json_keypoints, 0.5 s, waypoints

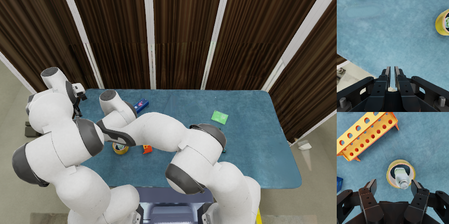R 398 280 167, -2 2 -100, -94 33 3, 62. L 489 521 213, 0 0 -100, -82 -58 0, 9. Camera -91 20 1133, 55 0 -84, 1 -100 1
{"right": {"points": [400.9, 277.0, 287.3, 437.0, 266.1, 166.1, 359.4, 293.6, 168.5]}, "left": {"points": [489.5, 520.5, 332.8, 477.5, 512.3, 212.8, 501.1, 529.0, 212.8]}}

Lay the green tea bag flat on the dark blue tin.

{"right": {"points": [424.3, 186.0, 305.8, 423.0, 187.2, 185.4, 404.3, 194.0, 187.4]}, "left": {"points": [494.3, 440.9, 320.6, 495.6, 429.3, 200.7, 508.9, 444.1, 201.1]}}
